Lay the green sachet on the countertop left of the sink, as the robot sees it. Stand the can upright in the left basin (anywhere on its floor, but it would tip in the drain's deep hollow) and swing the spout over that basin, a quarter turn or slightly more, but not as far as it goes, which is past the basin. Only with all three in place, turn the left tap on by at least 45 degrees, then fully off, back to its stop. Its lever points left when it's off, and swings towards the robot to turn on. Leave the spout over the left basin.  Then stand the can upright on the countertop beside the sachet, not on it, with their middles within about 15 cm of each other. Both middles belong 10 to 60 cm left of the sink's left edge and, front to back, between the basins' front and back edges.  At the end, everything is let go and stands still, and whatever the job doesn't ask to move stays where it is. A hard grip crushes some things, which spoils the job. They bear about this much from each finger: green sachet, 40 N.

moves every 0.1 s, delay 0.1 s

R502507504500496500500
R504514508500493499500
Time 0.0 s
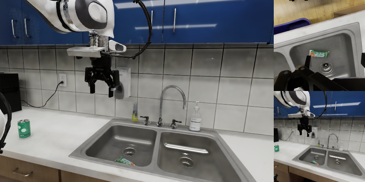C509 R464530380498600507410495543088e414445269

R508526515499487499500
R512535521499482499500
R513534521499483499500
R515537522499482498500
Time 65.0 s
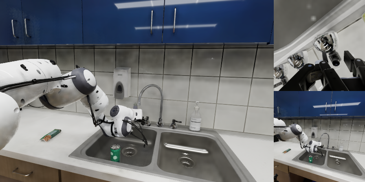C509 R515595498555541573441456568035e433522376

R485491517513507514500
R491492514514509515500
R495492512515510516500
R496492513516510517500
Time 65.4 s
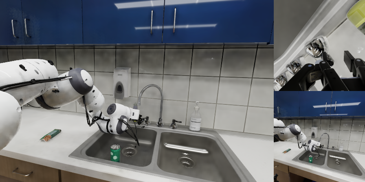C509 R512594500556541572456441568035e430522376

R495492515517510517500
R496492516517510517500
R497492516517510517500
R498492518517510517500
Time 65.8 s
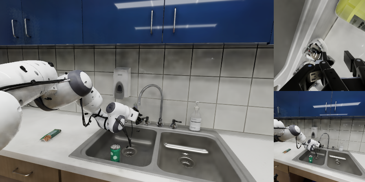C509 R511593501557542571476426563035e428525377

R500492519517510516500
R502492521517510515500
R502492523518510514500
R502492524516508511500
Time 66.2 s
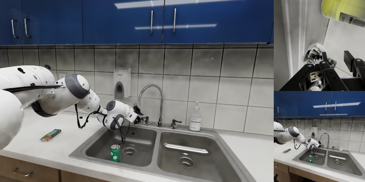C509 R513593504559544568500416554035e425531376

R501493523513505506500
R502493521511503503500
R504494519508501501500
R505495517506500500500
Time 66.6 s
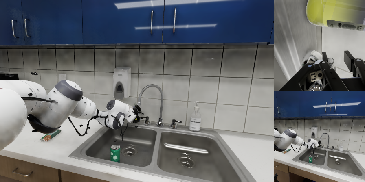C509 R512593509560542568510412546035e424540375

R506496516505499500500e523513495
R506496512504499500500e521506496
R506496509503499500500
R505494506503499499500
